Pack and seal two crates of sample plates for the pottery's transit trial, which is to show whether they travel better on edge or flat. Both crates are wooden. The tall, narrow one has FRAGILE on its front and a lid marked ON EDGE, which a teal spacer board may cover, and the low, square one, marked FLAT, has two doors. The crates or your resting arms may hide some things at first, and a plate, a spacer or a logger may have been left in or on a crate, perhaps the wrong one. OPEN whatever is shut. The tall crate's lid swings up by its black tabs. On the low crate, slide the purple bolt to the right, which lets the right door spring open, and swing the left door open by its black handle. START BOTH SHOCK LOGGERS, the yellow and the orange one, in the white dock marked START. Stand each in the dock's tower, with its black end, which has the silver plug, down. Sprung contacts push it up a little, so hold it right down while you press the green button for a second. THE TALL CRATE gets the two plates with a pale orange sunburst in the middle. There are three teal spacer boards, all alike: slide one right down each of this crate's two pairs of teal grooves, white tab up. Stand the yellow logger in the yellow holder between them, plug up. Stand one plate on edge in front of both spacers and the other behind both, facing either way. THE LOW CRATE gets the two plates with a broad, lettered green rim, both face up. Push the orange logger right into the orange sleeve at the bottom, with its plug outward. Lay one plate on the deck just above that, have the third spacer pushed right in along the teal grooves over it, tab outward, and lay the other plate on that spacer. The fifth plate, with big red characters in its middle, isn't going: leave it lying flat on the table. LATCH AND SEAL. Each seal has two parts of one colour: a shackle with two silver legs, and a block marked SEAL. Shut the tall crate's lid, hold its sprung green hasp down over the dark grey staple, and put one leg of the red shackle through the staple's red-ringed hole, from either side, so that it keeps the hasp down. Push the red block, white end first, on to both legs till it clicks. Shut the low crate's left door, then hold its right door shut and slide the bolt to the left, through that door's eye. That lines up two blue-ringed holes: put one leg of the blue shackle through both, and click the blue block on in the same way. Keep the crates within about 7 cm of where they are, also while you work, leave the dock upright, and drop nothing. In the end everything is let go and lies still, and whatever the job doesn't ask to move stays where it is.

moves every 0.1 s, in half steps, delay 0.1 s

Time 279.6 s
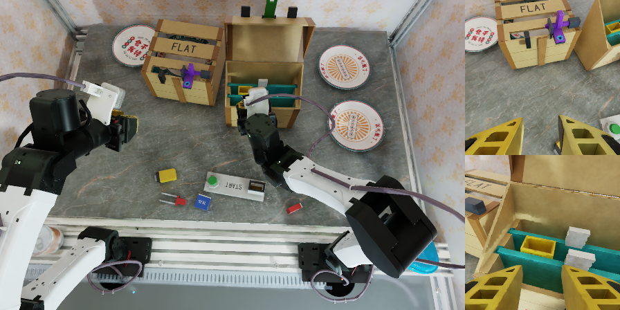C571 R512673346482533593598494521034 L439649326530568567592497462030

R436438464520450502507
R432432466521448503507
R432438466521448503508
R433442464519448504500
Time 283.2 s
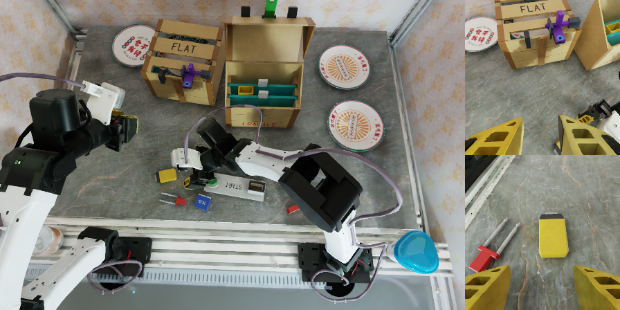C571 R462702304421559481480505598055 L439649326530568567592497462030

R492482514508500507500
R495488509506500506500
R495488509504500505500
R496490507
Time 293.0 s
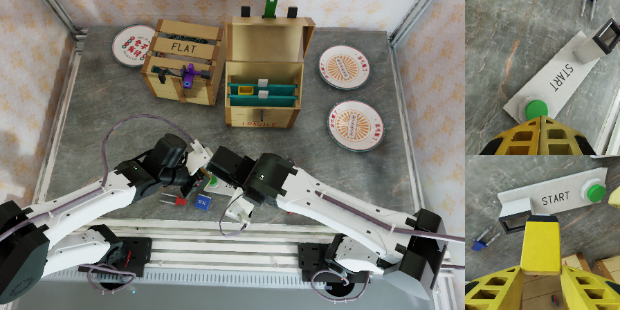C571 R511677294501595531408489536033 L484697300562577511553469421000

R540472503537478473490 L508524479489506498500
R537476501537476473490 L505512484492504498500
R529478501537476478490 L505512484494504499500
R516482508530484485490 L500508488495502501500
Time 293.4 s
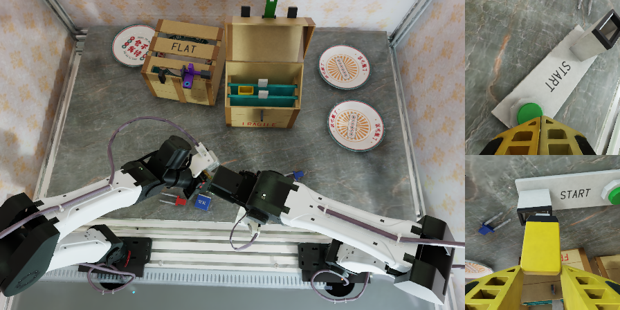C571 R516678291508590543403497525033 L486699299563577509551468420000

R506484513525490494490 L500506493
R499486518520496498490 L497502498498500503500
R495488516517496499490 L495498501
R495492513514496499490 L494494506501498503500
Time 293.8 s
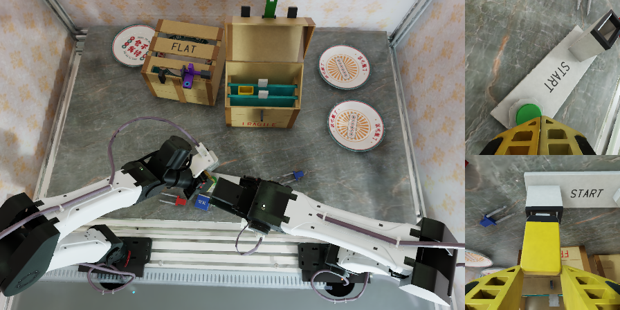C571 R517679291510586549402500520033 L486699298563577509550468420000

R495492513513498498490 L493494508
R497490512510498499490 L497494505
R498486511510498499490 L495494504
R499488509508498498490 L495492504
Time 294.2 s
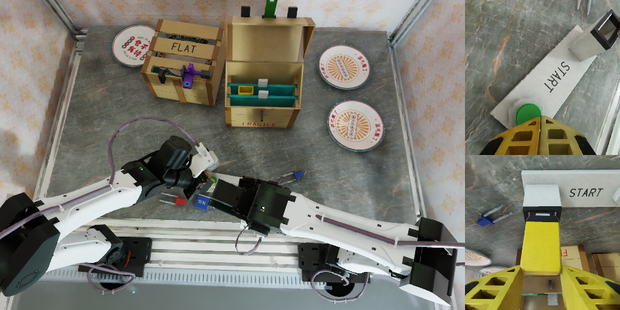C571 R517680291510586551402500520033 L486699298563577509550468420000

R499488509509498496490 L495494504
R501486510509498496490 L497492505
R500488507508498498490 L497492505
R499490506 L499492506
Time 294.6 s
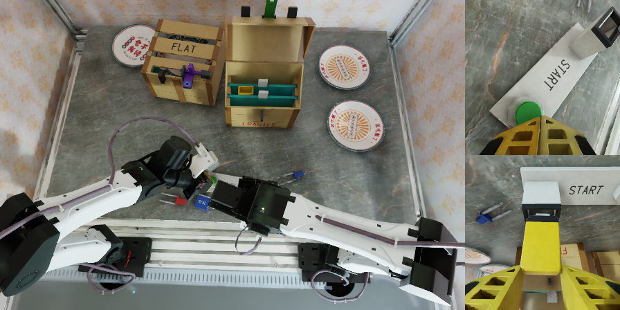C571 R517679292510584553402500519033 L485699298562578508551467420000

R498492503 L499494506
R499494502 L499496506
R497496501 L500496504
R497496501 L501496503
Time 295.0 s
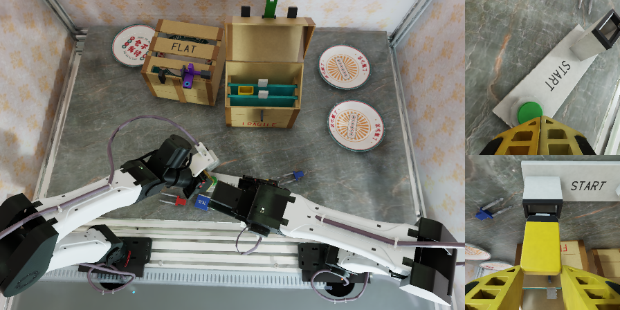C571 R517679292511583554402501519033 L485699299562578508551468420000

R497496501
R497496501
R497496501
R497496501
hold
R497496501
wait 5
R501502503
R502510504498502499490
R503514507
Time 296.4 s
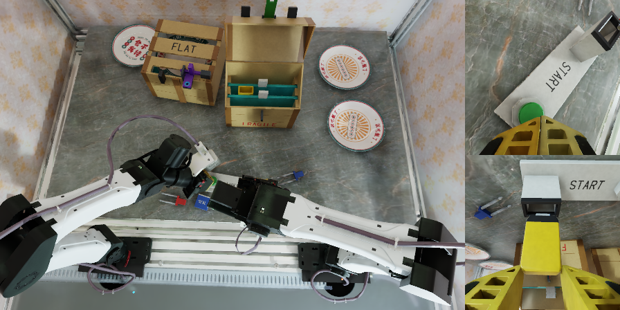C571 R516679293510583555402500518033 L485698299562578509551468420000

R504518505
R507518504
R508518502497502493490
R511518502497502493490
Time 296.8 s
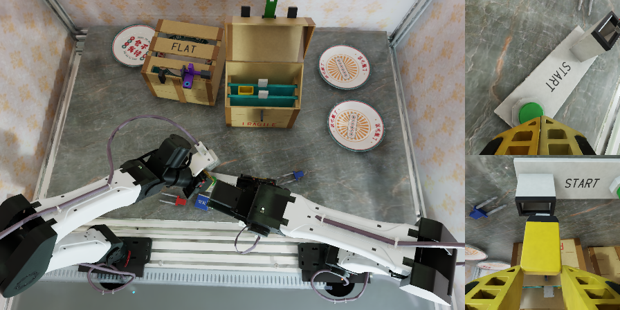C571 R515678293509583555402498518033 L485698299562578509551468420000

R512518500497502493490
R512520500497502493490
R512518500497502493490
R512518500497502493490
R512518500497502493490
R508516498497500493490
R505510499
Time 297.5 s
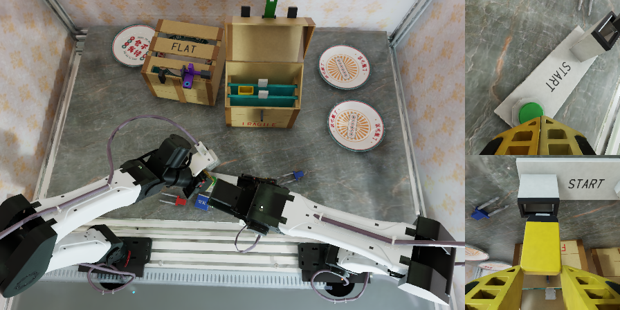C571 R516680293511583555402500519033 L485698299562578509551468420000

R501504498
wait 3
R501508498498502499490
R500514500498502496490
R500514500
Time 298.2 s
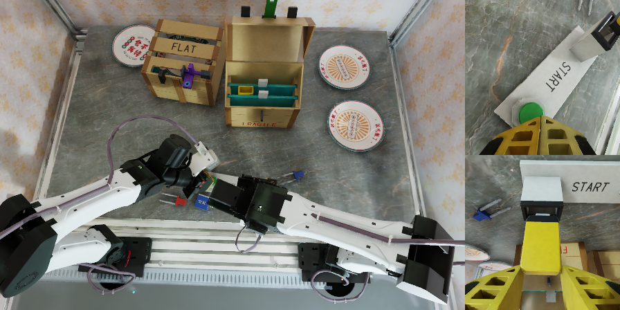C571 R517681293512583554402502519033 L485698299562578509551468420000

R498514499498504496490
R498514499
R498512499498506499490
R498514499498506499490
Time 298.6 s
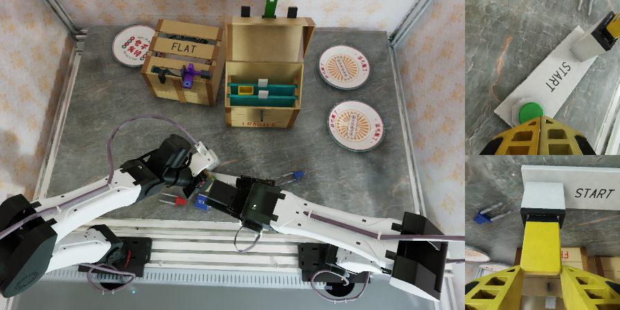C571 R516684293515583553402505519033 L485698299562578509551468420000

R498514499498506499490
R497512501498506499490
R498506499499506502490
R498502499499506502490
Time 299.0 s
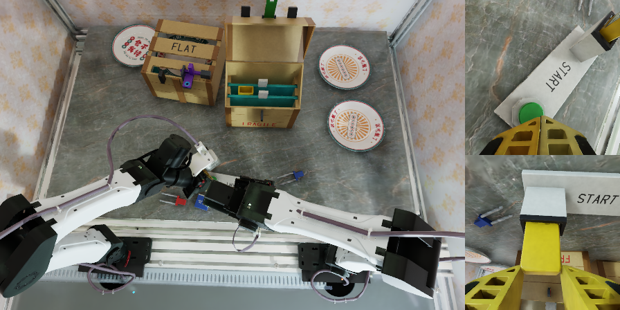C571 R516686293517584552402508519033 L485698299562578509551468420000

R500500500501506503490
hold
hold
hold
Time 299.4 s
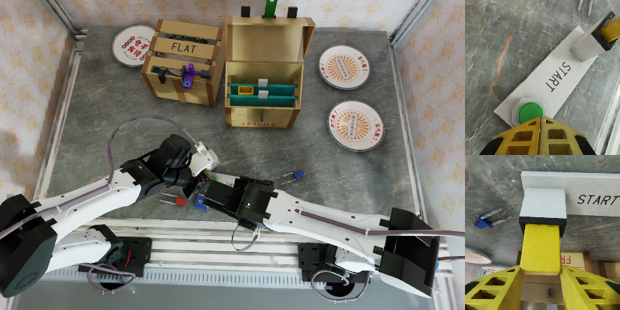C571 R516686293517584552402507521033 L485698299562578509551468420000

hold
hold
R496508500501494505490
R491518499505486510490
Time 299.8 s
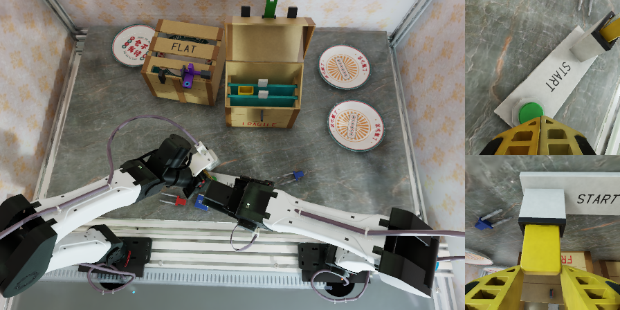C571 R516686293517584552403506522033 L485698299562578509551468420000

R496534495507484509490
R499534495507484509490
R499520495506486506490
R498508496502488504490 L499508509504500498500
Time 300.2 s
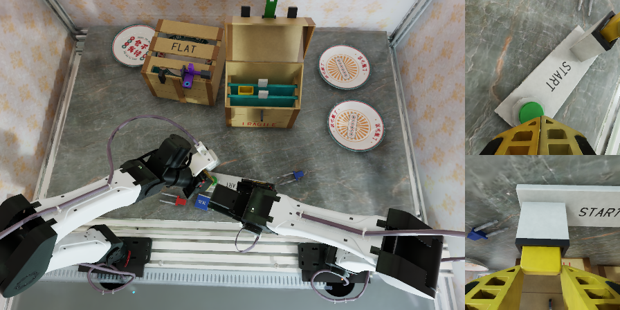C571 R517693293513583554402503519033 L485698299562578509551468420000

R498502496502490501490 L498514515507500497500
R499504495500492500490 L499518518509502496500
R499506495500494500490 L496528511
R500506496 L491538499499502502500
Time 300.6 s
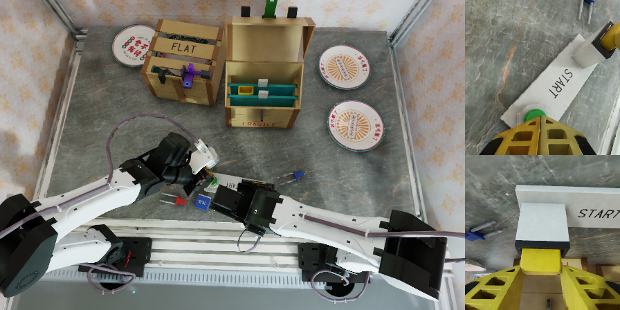C571 R517693293512583555402503517033 L486697301564576512550471419000

R501508498 L489544491
R501510498498498499490 L487546487493500503500
R501510498 L487546487493500503500
R499510497 L488538488493500503500
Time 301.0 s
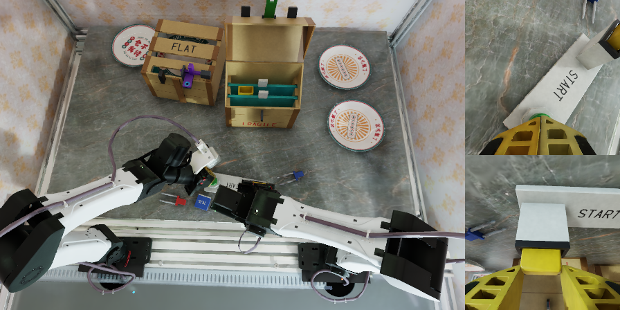C571 R517693293511583555401502517033 L486699302564575513550471418000

R499510497 L488532488493500503500
R499510497 L490528489493500503500
R499510497 L488528488493500503500
R501510498 L488528488493500503500
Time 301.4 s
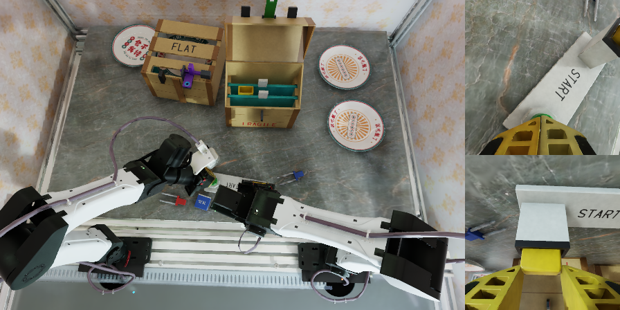C571 R517693293511583555401502517033 L486700302565575513550471418000

R501510498 L488528488493500503500
R499510497 L488524488493500503500
R499510497 L488522488492500505500
R501510498 L488518488492500505500
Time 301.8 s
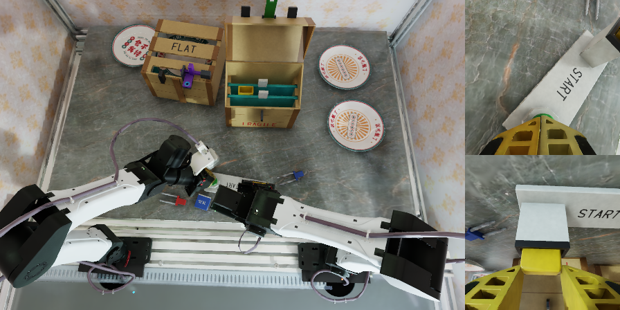C571 R517693293511583555401502516033 L486702302565575513550471418000

R501510498 L490516489494500506500
R499510497 L490514489494500506500
R499510497 L490514489494500506500
R499510497 L490514489494500506500
R501510498 L490514489494500506500
R502516497499500497490 L490514489494500506500
R506522494 L490514489494500506500
R506522494 L490514489494500506500
R506522494 L490514489494500506500
